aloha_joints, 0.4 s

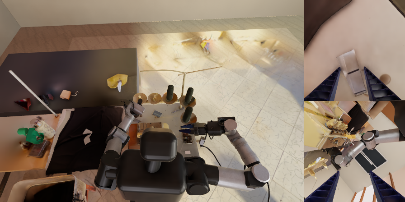R joints 15 -87 -23 -116 -157 66 52, 274 -175 363, 5 92 -38, -70 30 65, 63. L joints -61 17 -22 -48 18 86 15, 520 199 14, 20 24 -95, 77 -64 0, 51. Camera -164 -14 1313, 56 3 -83, 4 -100 -1
[-1.064, 0.289, -0.391, -0.836, 0.320, 1.503, 0.268, 0.50, 0.260, -1.523, -0.400, -2.032, -2.746, 1.152, 0.900, 0.61]

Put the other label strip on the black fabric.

[-1.067, 0.285, -0.390, -0.815, 0.323, 1.490, 0.273, 0.12, 0.260, -1.523, -0.400, -2.032, -2.746, 1.152, 0.900, 0.61]
